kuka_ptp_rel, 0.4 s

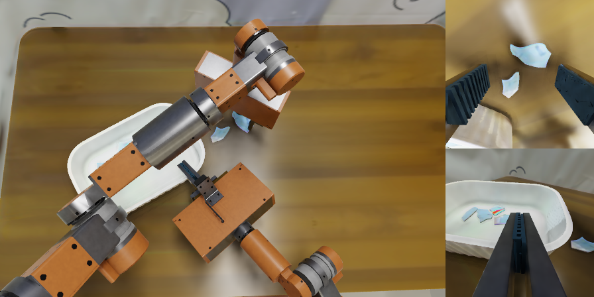R joints 96 -101 -120 -95 9 36 -16, 411 96 75, 74 59 -32, 62 -78 -1, 0. L joints -137 -115 139 -55 -22 103 -26, 526 -6 53, 0 0 -100, -49 -87 -1, 65. Camera 254 55 768, 27 -4 -96, -4 -100 3

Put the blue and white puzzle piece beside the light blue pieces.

L: PTP_REL {A1 1.85, A2 10.78, A3 1.36, A4 -23.17, A5 -6.80, A6 13.19, A7 7.96}
L: GRIP(52.3)
